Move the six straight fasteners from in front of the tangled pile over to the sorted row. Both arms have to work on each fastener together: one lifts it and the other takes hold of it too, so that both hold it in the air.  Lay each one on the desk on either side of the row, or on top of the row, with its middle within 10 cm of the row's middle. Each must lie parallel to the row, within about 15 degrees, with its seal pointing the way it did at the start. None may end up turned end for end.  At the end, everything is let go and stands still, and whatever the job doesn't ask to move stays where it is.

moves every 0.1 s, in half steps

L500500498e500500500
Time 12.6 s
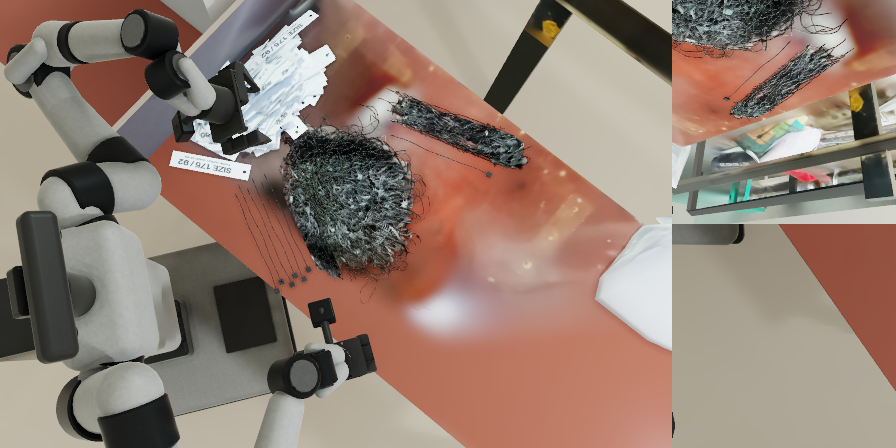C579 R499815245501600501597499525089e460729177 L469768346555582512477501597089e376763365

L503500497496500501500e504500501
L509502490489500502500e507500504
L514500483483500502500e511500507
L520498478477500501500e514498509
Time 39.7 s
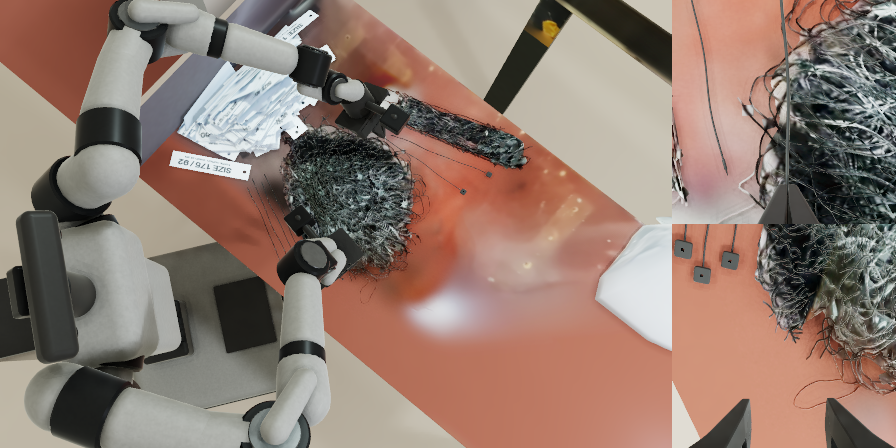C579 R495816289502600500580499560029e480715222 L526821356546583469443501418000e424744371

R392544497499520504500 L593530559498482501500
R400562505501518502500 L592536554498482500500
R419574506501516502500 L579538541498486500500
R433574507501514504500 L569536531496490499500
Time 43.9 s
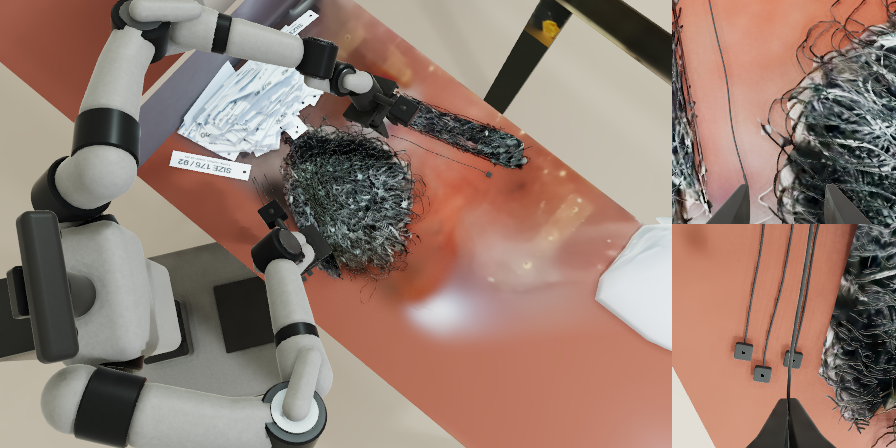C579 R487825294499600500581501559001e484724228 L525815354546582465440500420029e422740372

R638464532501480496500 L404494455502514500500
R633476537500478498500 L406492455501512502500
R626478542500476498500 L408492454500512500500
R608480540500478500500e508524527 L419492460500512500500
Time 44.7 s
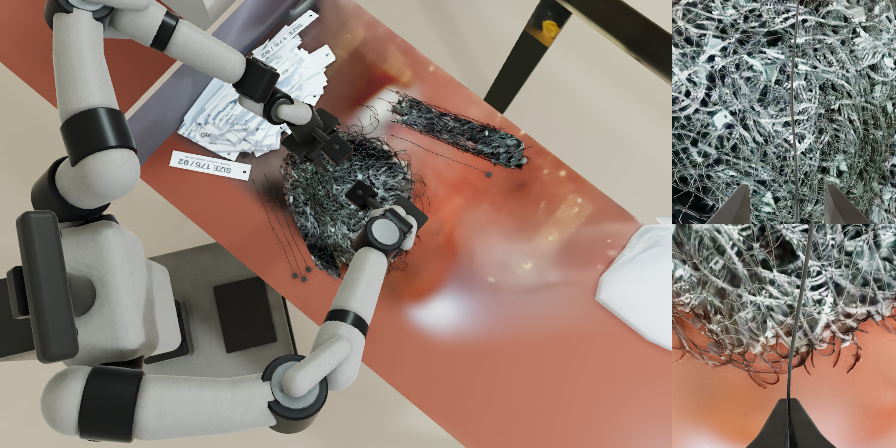C579 R528818304501600500567500574001e484725236 L498813337539582458428499431029e406727374

R500498508 L493498503
R495500505
hold
L499500504
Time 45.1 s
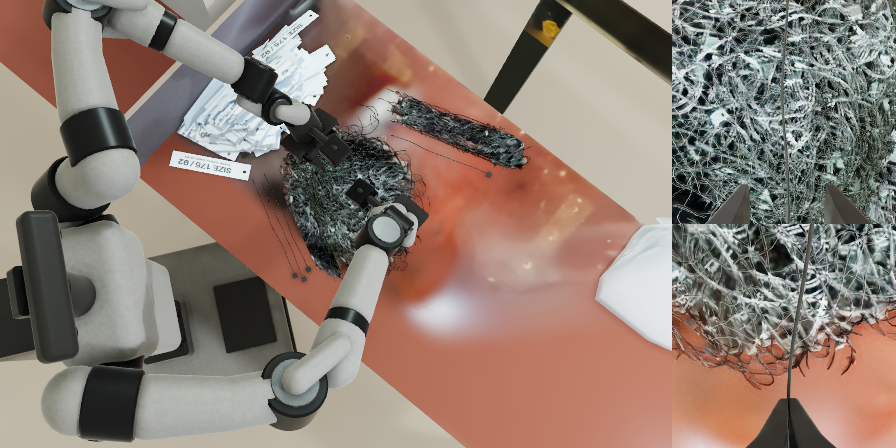C579 R528818304500600499566500575001e485725237 L497813337540582458428499431029e405726374

L499500504
hold
hold
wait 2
L503510495500496500487
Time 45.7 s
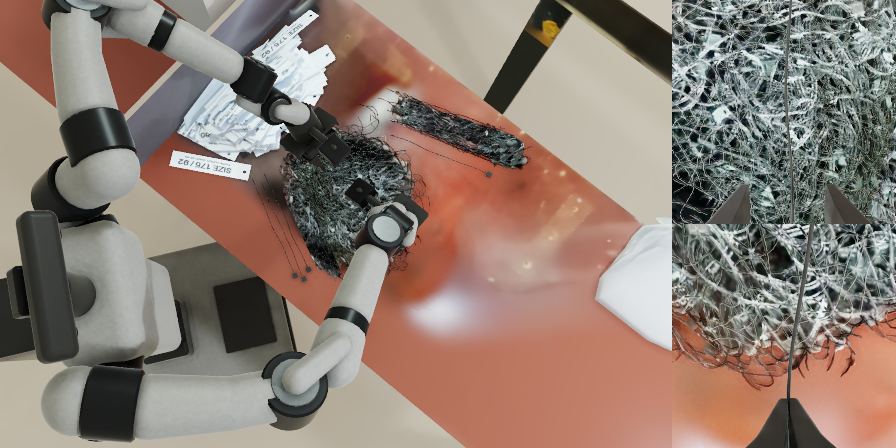C579 R527818305500600499566500575001e485725237 L497813337540582459428501430026e405727374

L507520487500492500487
L511528480498492501493
L508536475497494503500
L506528483497496503500
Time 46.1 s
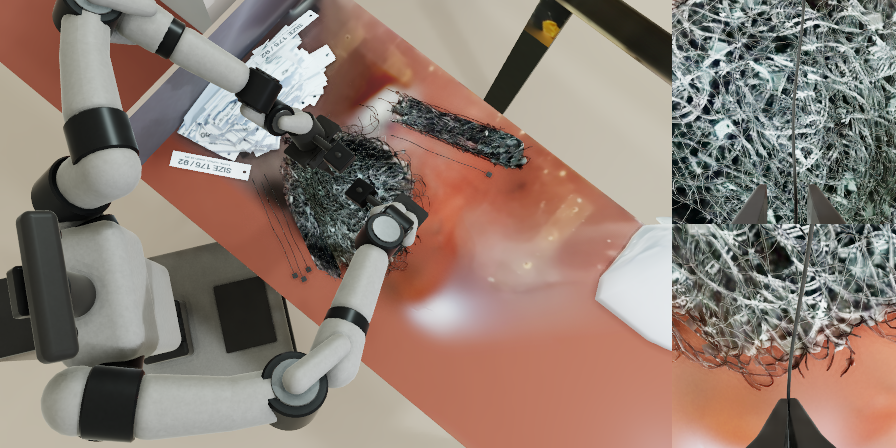C579 R527818305500600499566500575001e485725237 L500816335543582461431502427015e408730374

L505520489
L503512497500498502484
L500508498500498502484
L499504498
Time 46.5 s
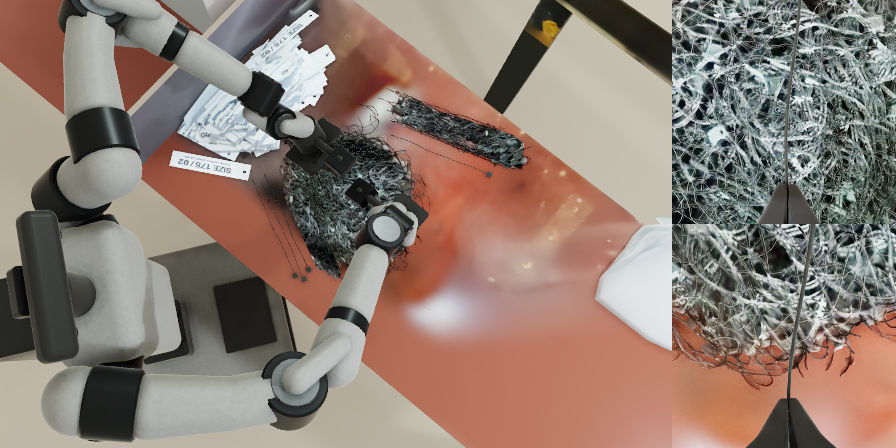C579 R528818305500600500566500575001e485725237 L500818334543582461432501427001e409732374

L499504498
L500504500
L500506500
L500504500
L498504500
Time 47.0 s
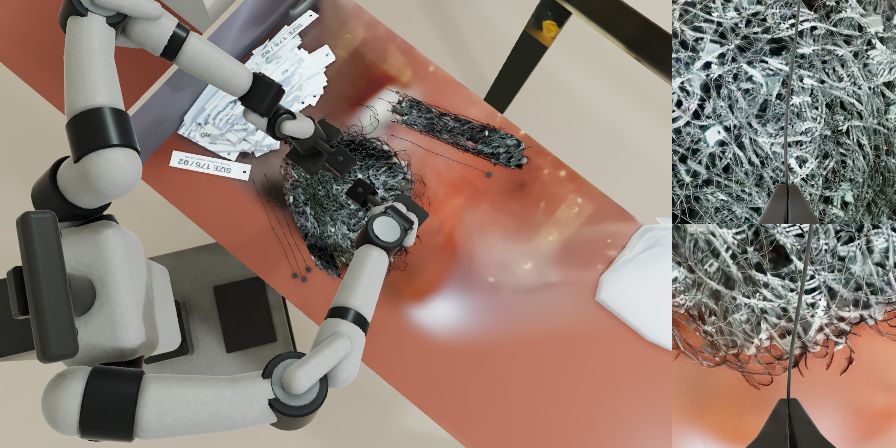C579 R528818305500600499566500575000e485725237 L500818334543582461432501427001e409732374

L498504500
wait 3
R500500500500500500514
R500500500500500500512
R500500500500500500508
L502496499
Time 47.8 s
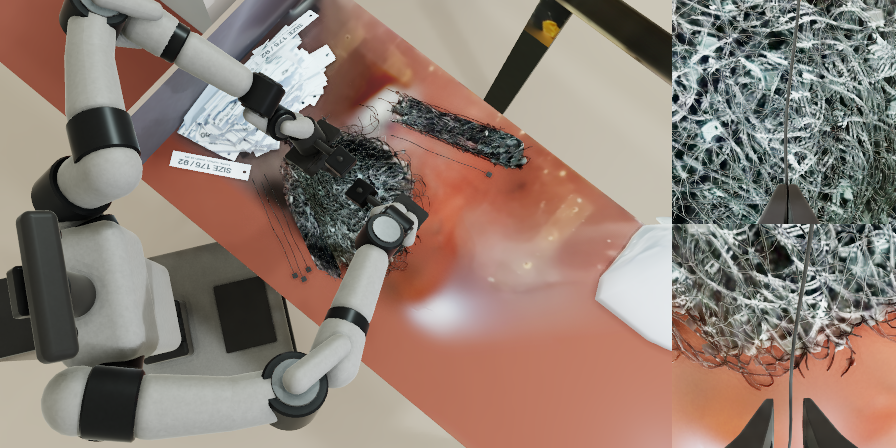C579 R528818305500600499566500575011e485725237 L500819334542582461432500426001e409732374

L502496499
L502496499
R501490496500500500519
R501482494500500500519
R483478469500500500510 L512500509500498500499
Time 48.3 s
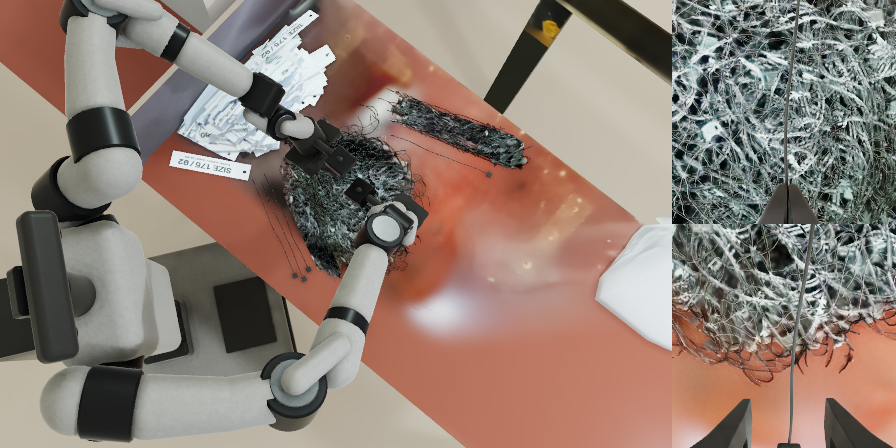C579 R526816304500600500565500576028e484723235 L500819334542582461432500426001e410733374

R467478441 L522500520500496500499
R446490422500508498500 L546500540500490500499
R436502413499516496500 L560502549500486502499
R410506444499522498500 L578504561500484502499
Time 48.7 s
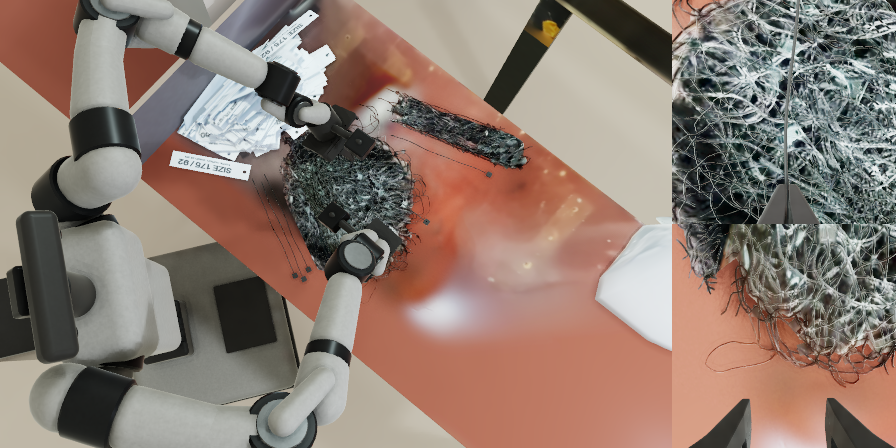C579 R513815291500600500569500572029e481716224 L510820344545582466439501421001e414737374

R399504474500528500500 L586506563498482501499
R392508503500526500500 L591510567500480500499
R391516511500528498500 L588518564500482502499
R398544513500528500500e528578513 L585530559500484502499
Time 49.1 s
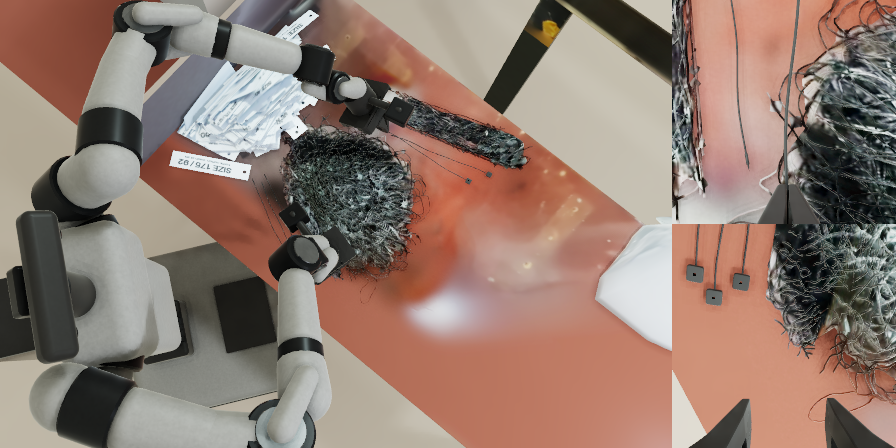C579 R491818291502600500582499557029e482719223 L528823360549583473452500412001e425746371

R397566517500526502500e533618516 L587536559500482500499
R423576513500524502500 L573540546498484501499
R439576508499520504500 L562540533498488501499
R465556508501514502500 L545530519498492500499
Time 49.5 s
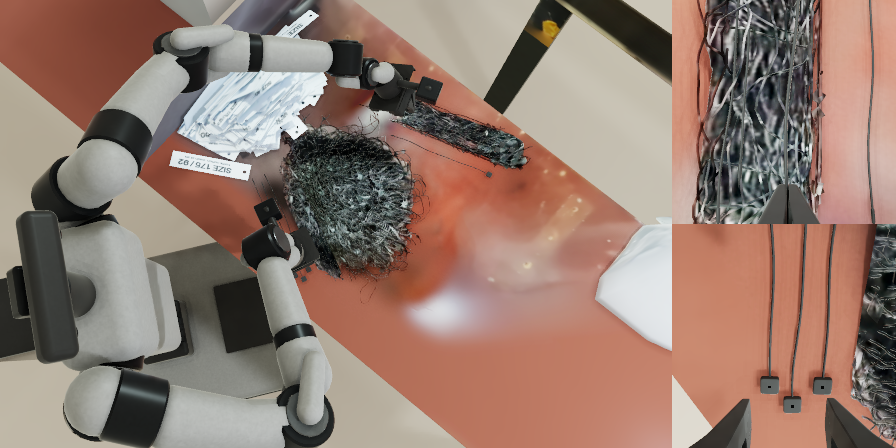C579 R477832293501600501590499544029e486740226 L541831371551584480463500407001e438754364

R481542502500510502500 L535516510498496500499
R494518499498506500500 L520506503
R499506498 L511498498
L504496499
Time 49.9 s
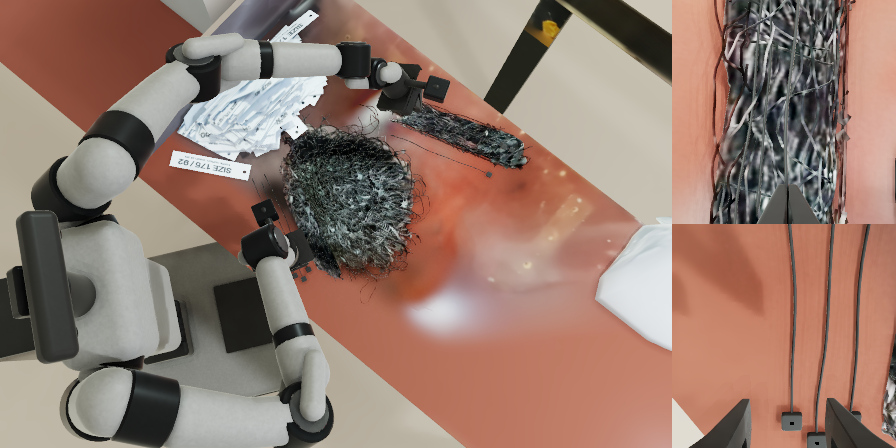C579 R475835294500600501591500541029e486746226 L544833372551584480464499407001e442756361

R505498497 L504494499
R505498497 L504494501
R505498497 L502496500
hold
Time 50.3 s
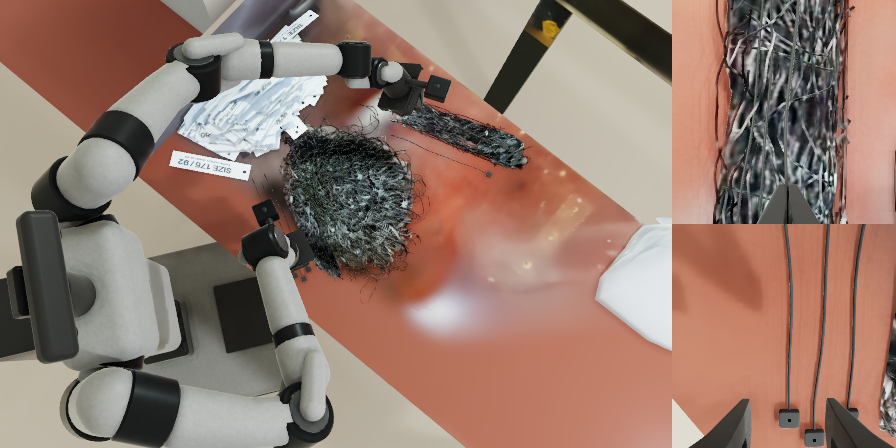C579 R475835294501600500591499540029e486747226 L544832372551583480464499407001e442756361

hold
hold
hold
R500514502500502500487 L500510500
R499526504500504500487 L500520502
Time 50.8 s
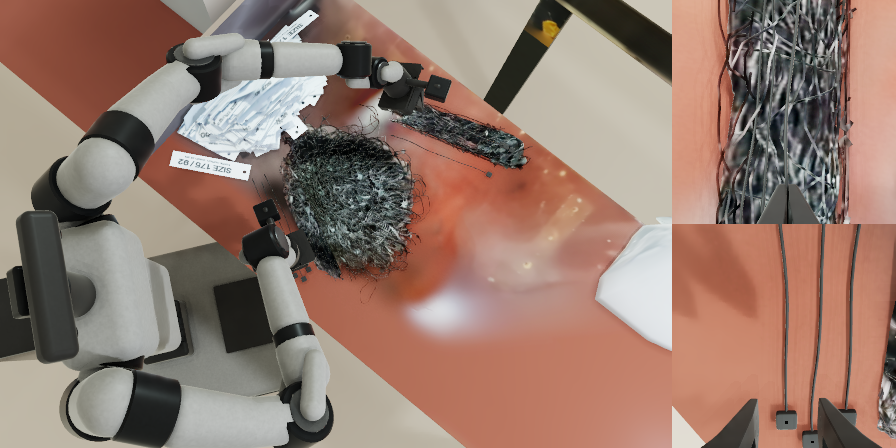C579 R476837294501600500592499539019e485748226 L545832372552583480464500407001e442756361

R497536503500504502493 L500526500
R495536503 L497530497
R497528503 L497528495
R495520505 L499522498
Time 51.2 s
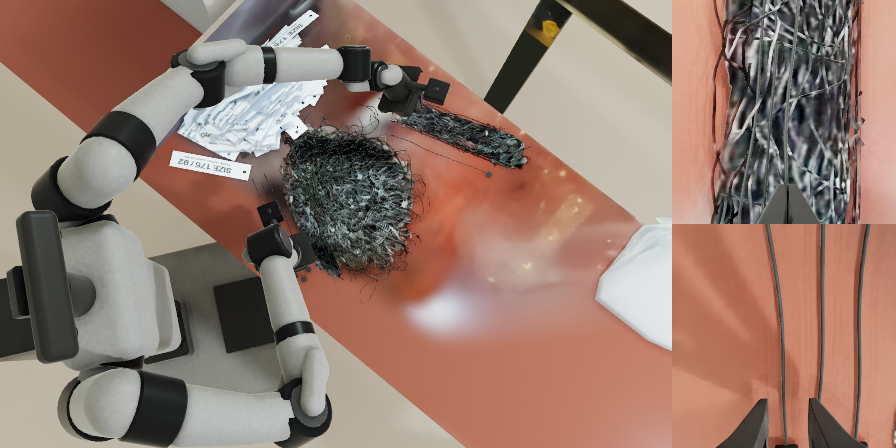C579 R476842294500600499593500537015e485752227 L545837373552583480464500407001e444758359

R495516503e500494510 L499516498
R496514501e502492511 L499514498
R496508499500500500495 L498512500
R498508500500500500495 L498510500
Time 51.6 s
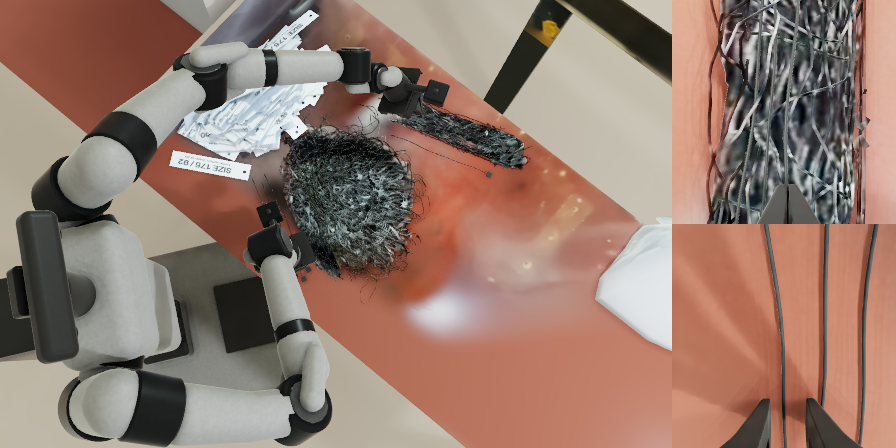C579 R476843294501600500593499537012e485751229 L545839373552583480464500407001e444759358

R496508499500500500495 L498506500500500500514
R495508497 L499504498500500500508
R493508496 L498504500500500500505
R493508494e501492504 L498504500
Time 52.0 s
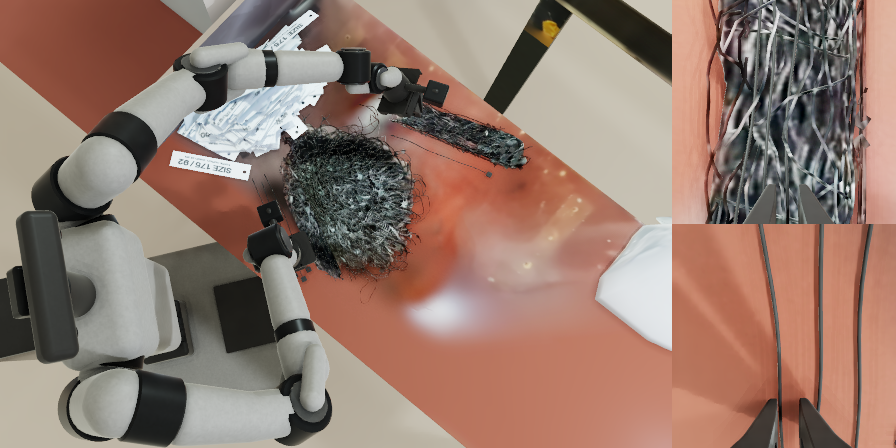C579 R476843294502600500593498537008e485751229 L545839372552583480464500407009e444759358

R493508496500498502492e501490504 L498490500
R493508496500498502492 L498476500
R491508496 L496448501500500500521
R489508495 L491428510504498501521
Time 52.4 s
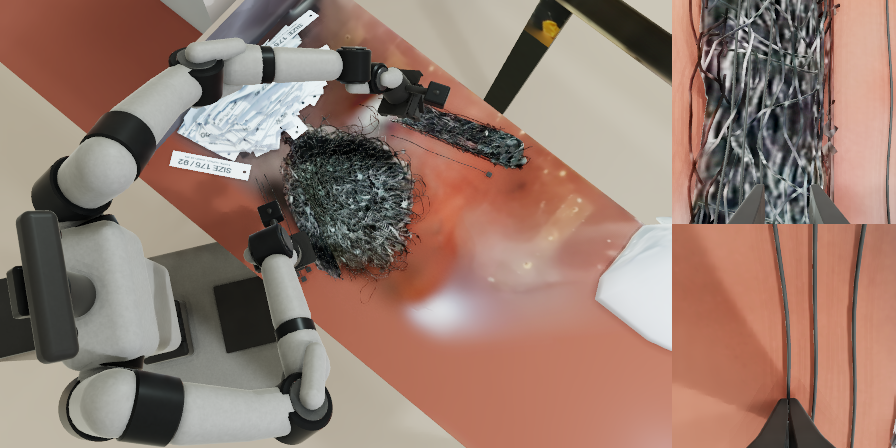C579 R477843294502600501593498537000e485750229 L545833370551583478462498407022e441757361

R489492495 L476414498504506499512
R489476495 L459414482502514499500
R502440500500496502500 L433440472502516500500
R522414501500494500500 L419458471504516501500
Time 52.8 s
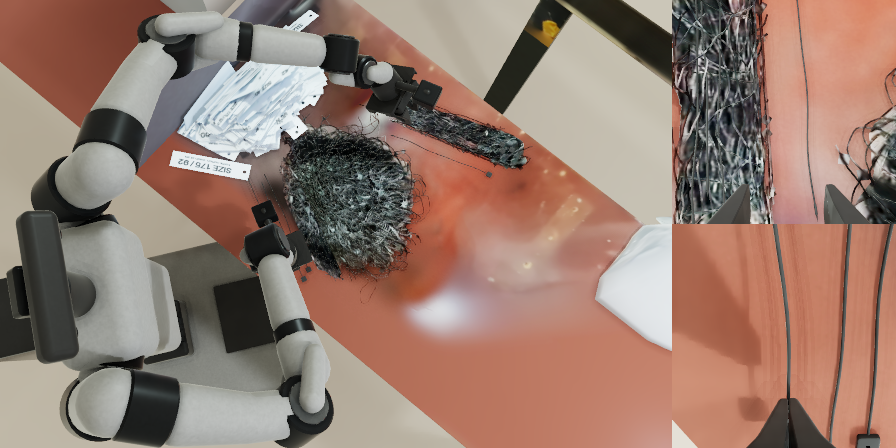C579 R475837294499600500592501539000e485744229 L536818362550582472452500412028e431747369

R570406516501488496500e499378506 L410478462501516502500
R600420519500482498500e489370512 L409488458502516500500
R632442525501478494500 L410492454502516500500
R635464521499478496500 L411494452500518502500
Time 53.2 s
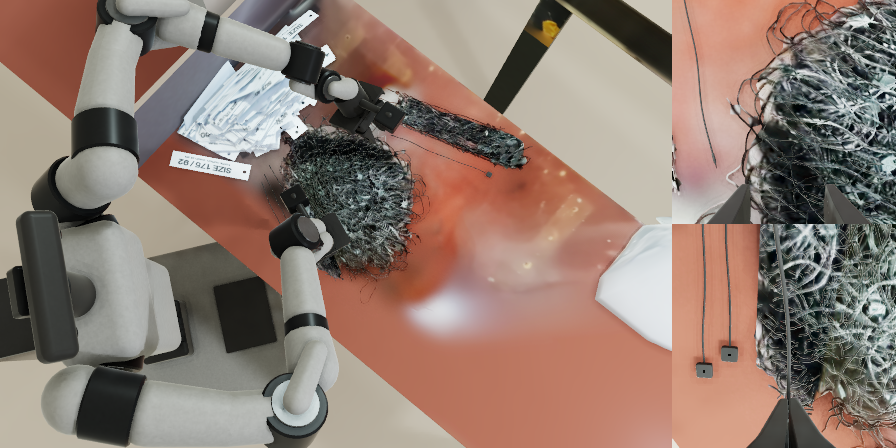C579 R495822299499600501586500550000e484725231 L519815351546582466440500420028e418737373

R631478518499478498500 L412492455500518500500
R625478529500476498500 L412490455502516499500
R607482527500478498500 L421494459502514500500
R593482526500482498500 L436492466502512500500
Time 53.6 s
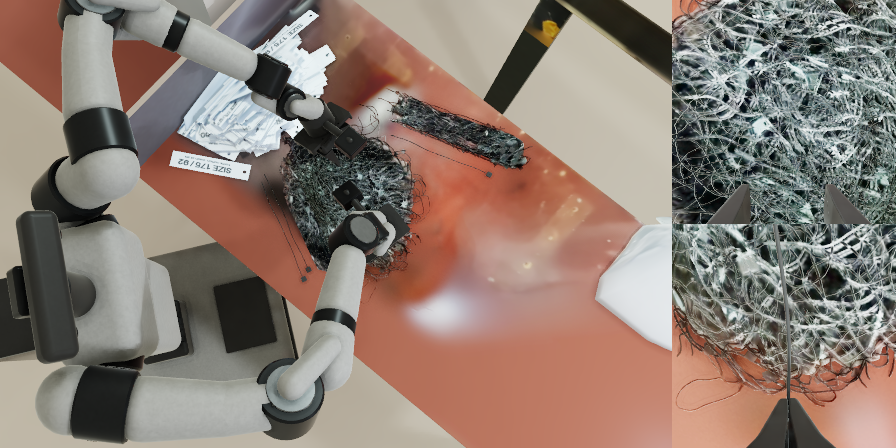C579 R521819301501600499578500562000e484722235 L502813340541582459431499428028e409729374

R560490524500486500500 L456492479502508499500
R541494520502490500500 L468494486502506499500
R515496514501492502500 L486496499
R503498507 L495498503
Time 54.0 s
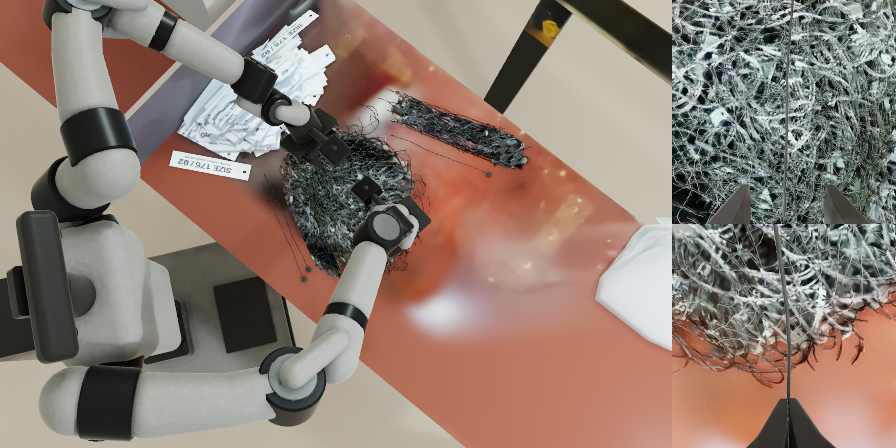C579 R528818304500600499575500566000e484724238 L497813337540582458428500431028e405726374

R497498505 L499498504
R497498505 L499498504
R499496506 L499498504
R499496506 L499498504
R499496506
R499496506
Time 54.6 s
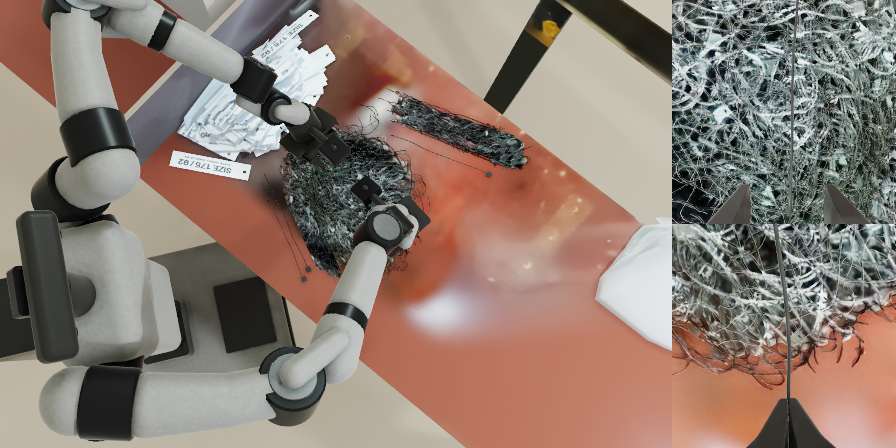C579 R528818304500600499575500566000e484724239 L497812337540582459428500431028e405726374

R499498504
hold
hold
hold
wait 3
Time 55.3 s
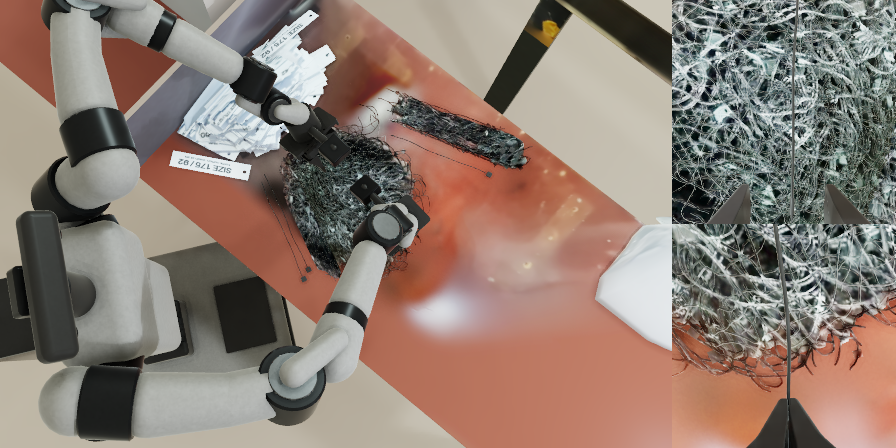C579 R528818304500600500574500567000e484724239 L497812337540582459428500431028e405726374

L504512493500502502487
L509522486500504502487
L513530478498506501493
L511536478498506501500
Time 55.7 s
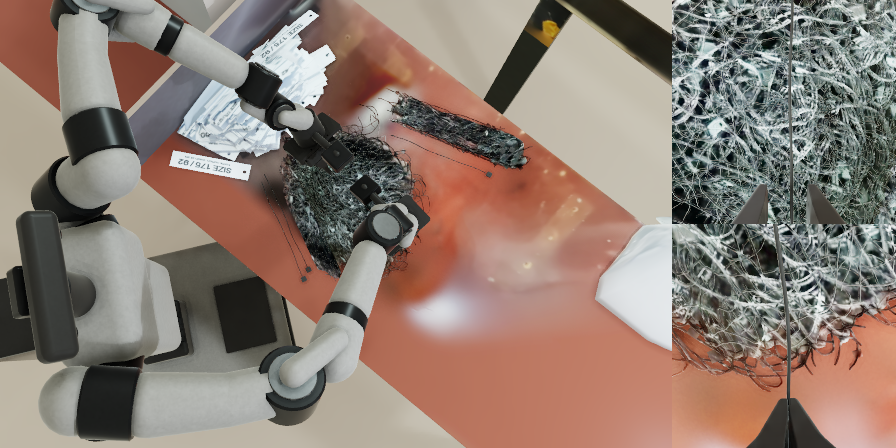C579 R528818304500600500574500567000e484724239 L499816335539582458426501433015e407729374

L508528485
L507518487
L506508493500500502485
L502506499500498502485
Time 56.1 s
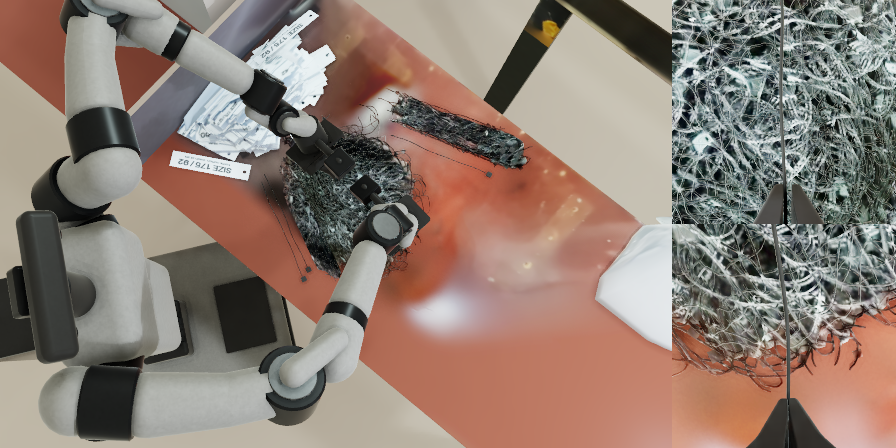C579 R528818304500600500574500567000e484724239 L500819333538582457425500434002e409732374

L502504500
L500504498
hold
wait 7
R500500500500502500514
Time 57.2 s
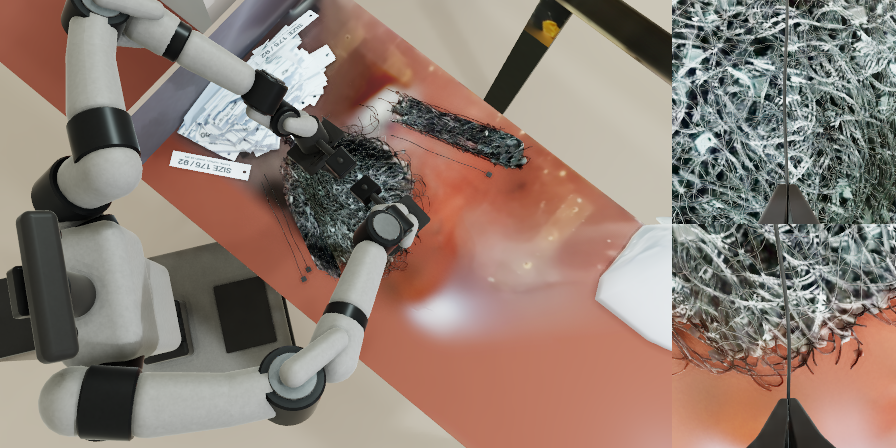C579 R528818304500600499574500567002e484724239 L500819333538582457426500433001e410733374

R500500500500502500512
R500500500500500500508
hold
hold
hold
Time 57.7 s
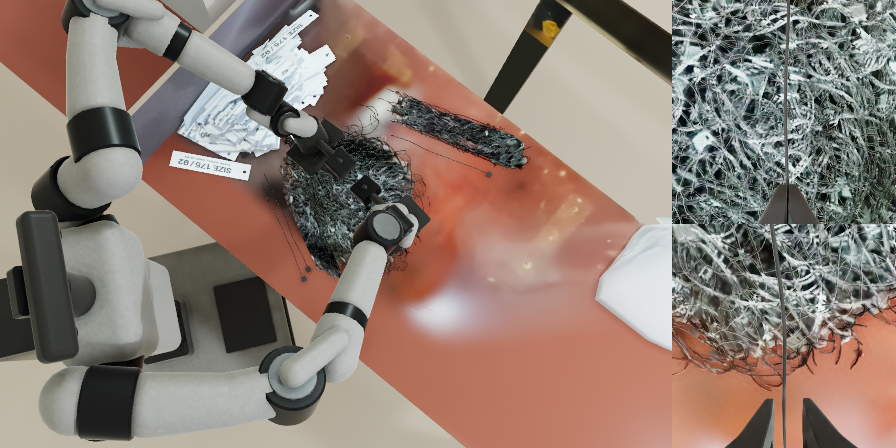C579 R528818304500600499574500567011e484724239 L500819333538582457426499433001e410733374

R500492500500500500519
R499482496500500500519
R481478475500500500510 L512498509
R464478451 L525500518500496500500
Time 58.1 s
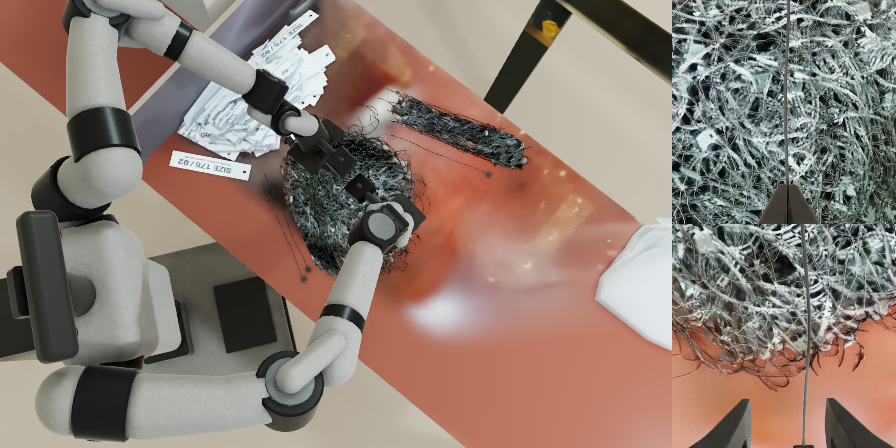C579 R524815303500600501573500568028e483721236 L501820335538582458426500432001e411734374

R447490428499506498500 L549500534500490498500
R435500419499512498500 L564502542500486500500
R415506443500518500500 L579502556500482502500
R408506464500522500500 L589504558498482501500
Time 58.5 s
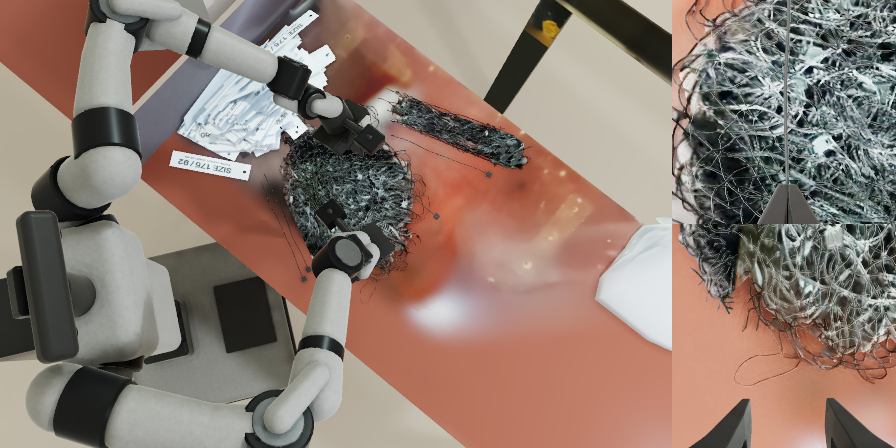C579 R509815291501600501579499561028e481715225 L515820346543583463435500424001e417739373

R398512486498522500500 L595510559498482500500
R395520500498522501500 L593516557500482500500
R406546507500520502500e524570502 L590530552500482502500
R411568512501520502500e532604505 L591536550500482500500
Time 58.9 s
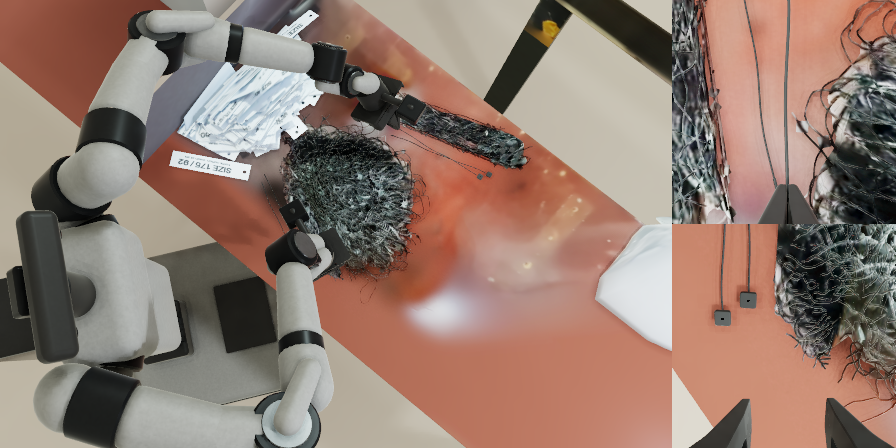C579 R490821291502600500588498547028e483722224 L533825361547583471447500415001e430749369

R429578506501518504500 L579538539498484500500
R443574505501516506500 L567536528498488501500
R470554505500512502500 L550526516498492500500
R484540500500508502500 L540512505499496498500
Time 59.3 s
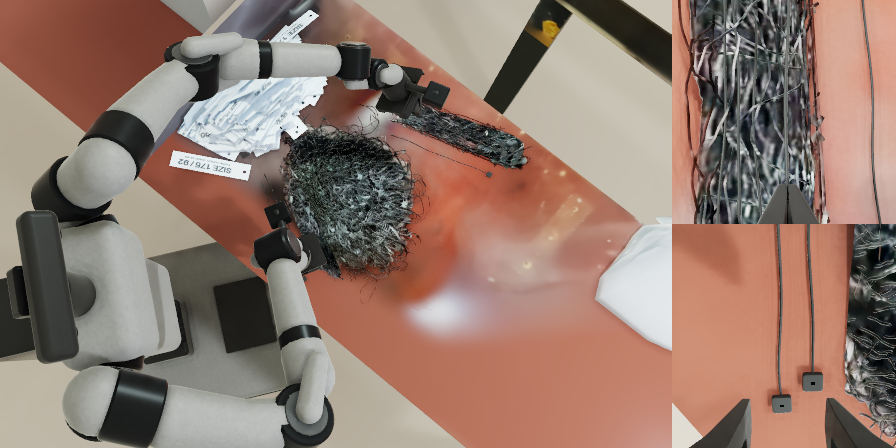C579 R481834292501600501592499538028e486738226 L544832369549584475456500410000e442756361

R492520500 L523502499
R497508497 L509498496
L505496497
L504496499
L505494497
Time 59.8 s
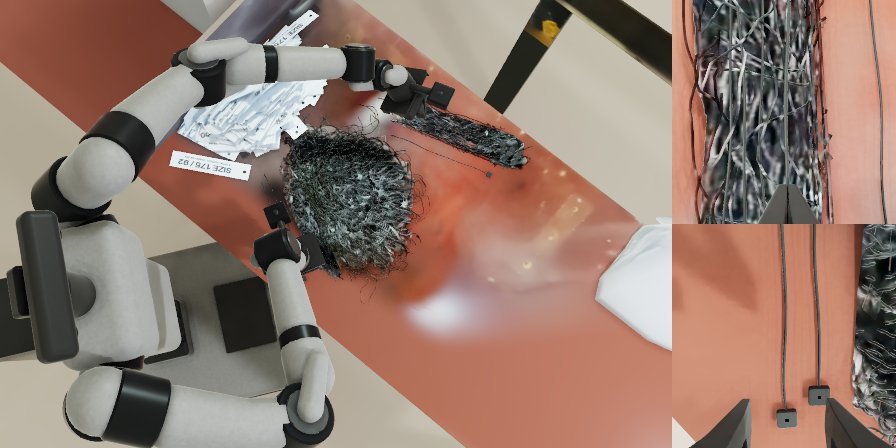C579 R480835292500600501593499538028e486740226 L546833369549584475456499410000e444757359

L504494499
L502496499
hold
hold
hold
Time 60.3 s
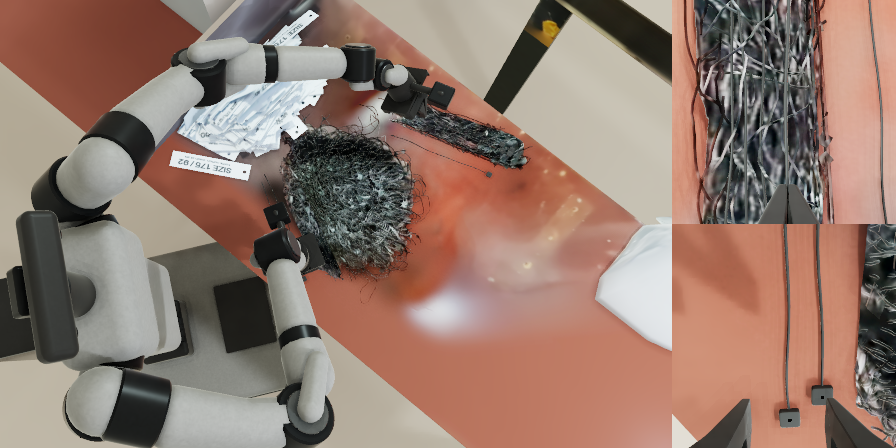C579 R480835292500600501593500538028e486741226 L546833369549583475456499410000e444757359

R500512502500504500487 L500508500
R499526504500506500487 L500516500500498500500
R497534505500504502493 L500524498
R497532505 L497534497500496502500
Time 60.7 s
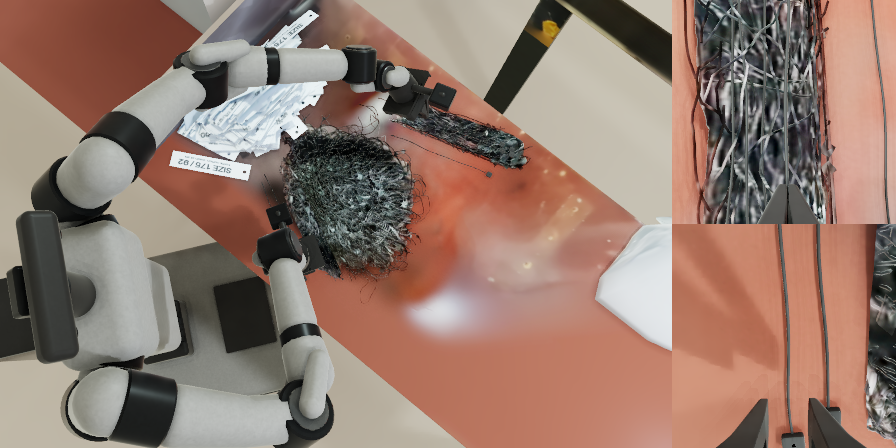C579 R480840292500600500594500534015e486745227 L547834369550583475456500410000e445758358

R499524506 L495532497
R499518504 L496526499
R497514503 L497518503
R497510503 L497514503
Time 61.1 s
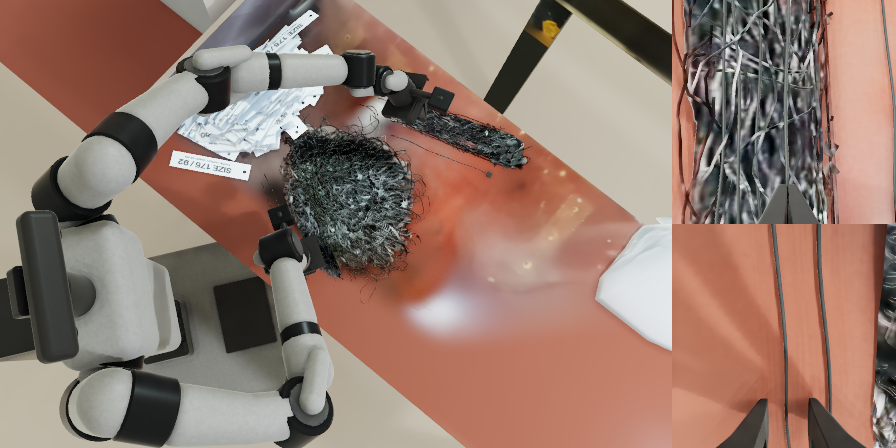C579 R480843292500600499594500534015e485747228 L547838369550583476457500410000e446760357

R498508501502500499496 L498512500
R498506501 L498512500
R496506501502500500495 L496510499500500500514
R494506501 L496508501500500500509
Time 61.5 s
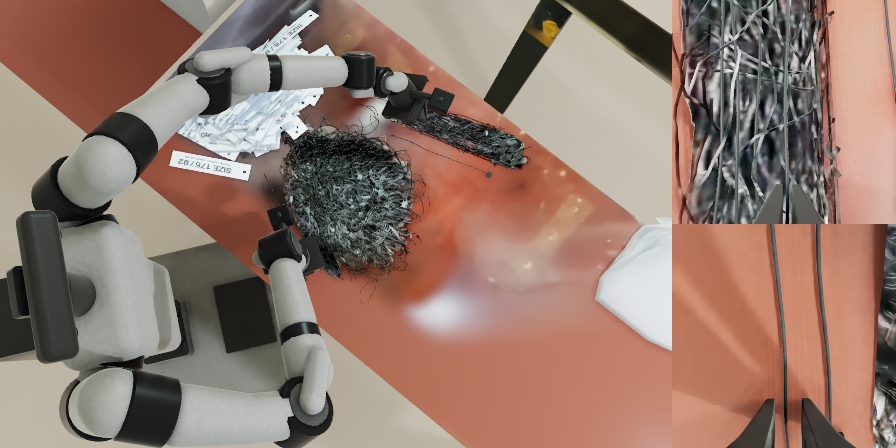C579 R480843292501600500594499534009e485748228 L547839368550583476457500410007e446760357

R494508501 L493508503500500502505
R492508500 L495506503
R492508500501500502492 L495492503
R491508502501500502492 L498478501
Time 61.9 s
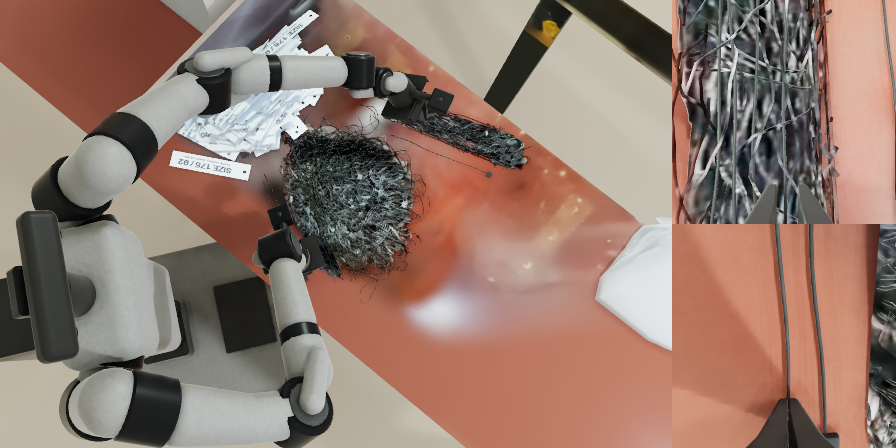C579 R481843292502600500594498534000e485748228 L547838368550583475456500410008e445760357

R492508500 L496450501500498500522
R492508500 L493430504502498500522
R492492500 L474418498504506499512
R492476500 L454416487502512499500
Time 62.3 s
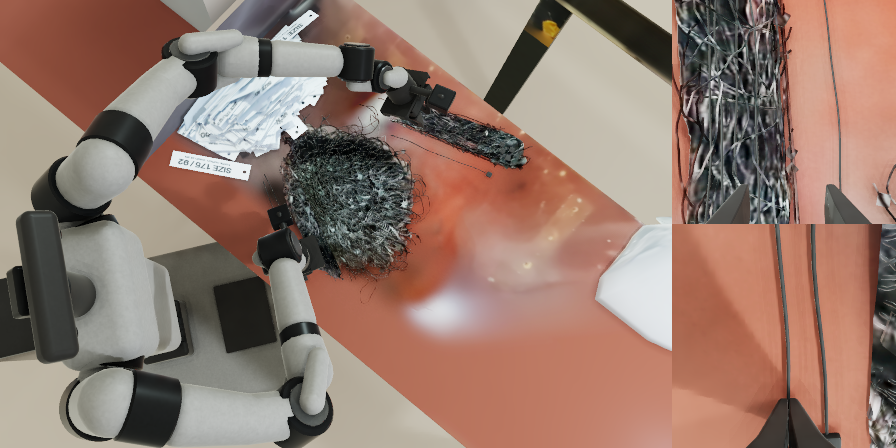C579 R480843292501600500594499534000e485746228 L545824363550582472452499412029e439753363

R501442502501496502500e503448495 L427442477502512500500
R521416505500494500500e503420495 L415462478503512503500
R562408517500486498500 L407482468501514502500
R587418524502480499500 L405490465501512502500
